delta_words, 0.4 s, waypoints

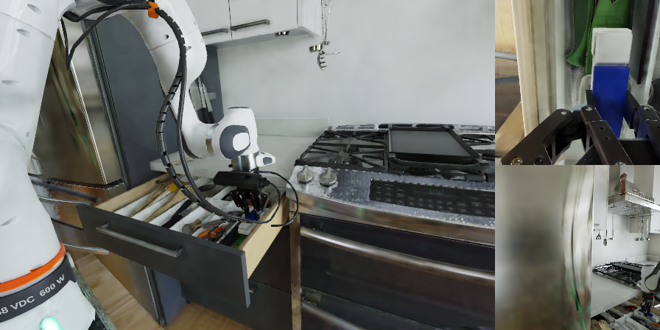R -16 411 694, 4 100 -3, -88 5 46, 31. Camera 312, -2 32 95, 100 8 0

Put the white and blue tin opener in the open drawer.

R right 1 down 7 near 3 tipnear 1 tipright 1 close 27
